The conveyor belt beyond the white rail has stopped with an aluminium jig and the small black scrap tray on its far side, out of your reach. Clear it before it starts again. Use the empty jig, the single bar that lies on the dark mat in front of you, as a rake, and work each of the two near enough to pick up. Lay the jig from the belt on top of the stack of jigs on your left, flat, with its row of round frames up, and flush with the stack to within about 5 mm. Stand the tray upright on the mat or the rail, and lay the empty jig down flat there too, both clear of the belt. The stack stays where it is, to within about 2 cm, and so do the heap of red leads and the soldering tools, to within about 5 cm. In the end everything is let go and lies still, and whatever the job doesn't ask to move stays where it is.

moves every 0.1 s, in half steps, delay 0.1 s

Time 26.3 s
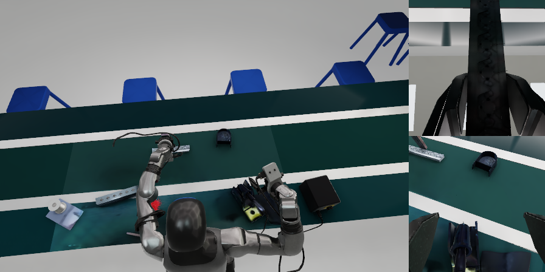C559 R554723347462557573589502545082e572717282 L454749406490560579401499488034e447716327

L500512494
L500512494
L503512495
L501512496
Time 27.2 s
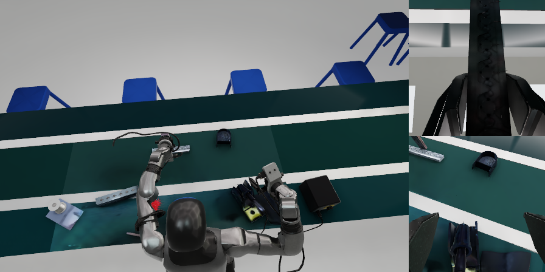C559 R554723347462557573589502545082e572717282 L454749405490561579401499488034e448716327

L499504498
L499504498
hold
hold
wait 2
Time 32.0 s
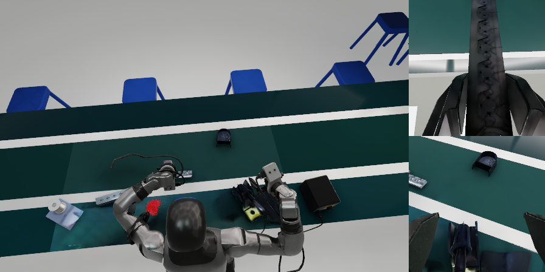C559 R554723347462557573589502545082e572717282 L459751370490573567401496489034e425721315

L503488495504496493490e494488495
L503488495505496494490e494486495
L504490499503496497490
L503490503505496494490
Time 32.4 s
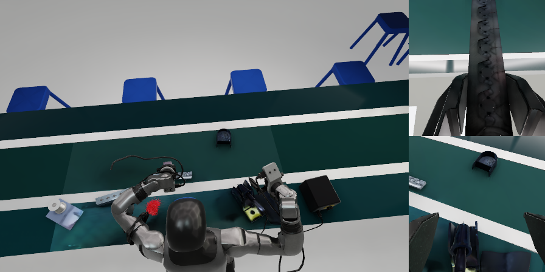C559 R554723347462557573589502545082e572717282 L459751368490573567401497489034e424720314

L503490503505498494490
L503490503505498494490
L502490506503498495490
L502490506503498495490
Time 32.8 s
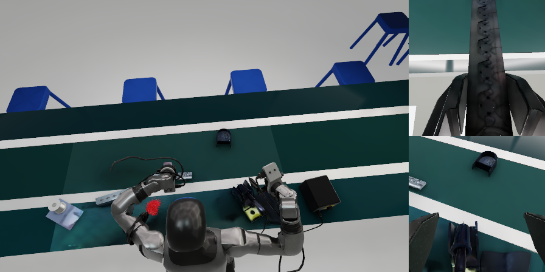C559 R554723347462557573589502545082e572717282 L459751368490573567401497488034e424720314

L500492506
L501492504
L499494504
L497496503
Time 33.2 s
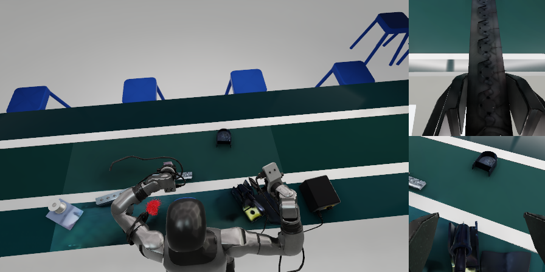C559 R554723347462557573589502545082e572717282 L459750368491573567401499488034e424720314

L497496503
L499496502
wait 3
L498490509
L497482518
L499460517
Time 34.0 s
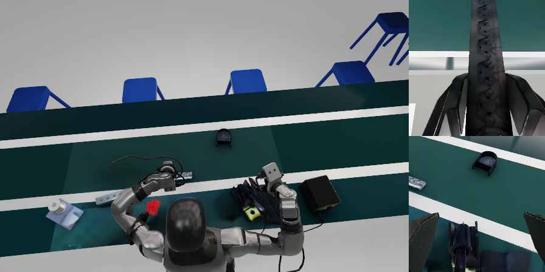C559 R554723347462557573589502545082e572717282 L459749369491572568401499488034e425719314

L501444510
L501462498490494488490
L501490489482488476490
L503512482476484469490
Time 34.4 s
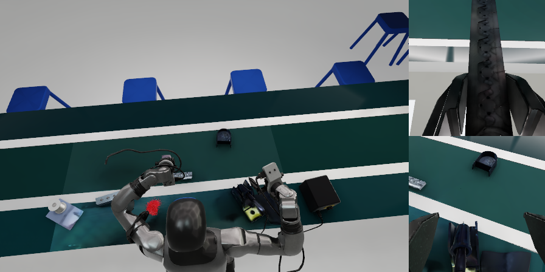C559 R554723347462557573589502545082e572717282 L459740372493573568401502487034e426715316

L501510483477482465490
L501510483477482465490e488492489
L503508482479484464490e488490487
L505514482477484465490
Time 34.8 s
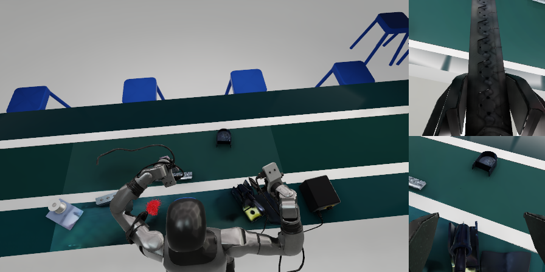C559 R554723347462557573589502545082e572717282 L459741369500582558405518475034e424715314

L506522479475484466490
L506524479475484464490
L507518481477484463490
L508518483477484463490
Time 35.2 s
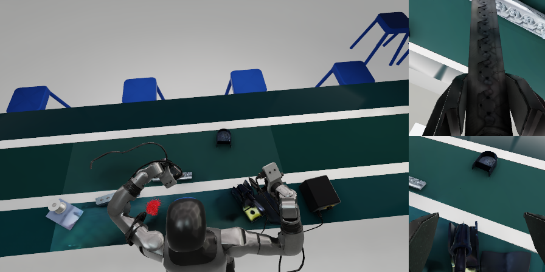C559 R554723347462557573589502545082e572717282 L459745366511588547413531462034e423715313

L508516483477484465490
L508520483475482466490
L508524483475482466490
L509526483475482466490
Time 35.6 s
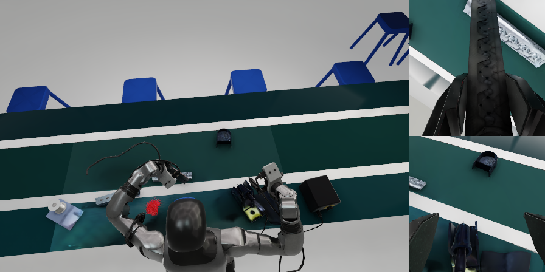C559 R554723347462557573589502545082e572717282 L459748363523590537424540449034e421717311

L507526481476482468490
L509524483478484467490
L509524483477484465490
L509524483478482467490
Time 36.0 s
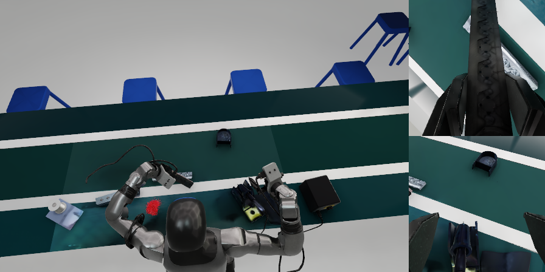C559 R554723347462557573589502545082e572717282 L460754360535590527438544435034e420720309

L509524483476482469490
L509516487483488478490
L509516487483488478490
L511518486482486476490
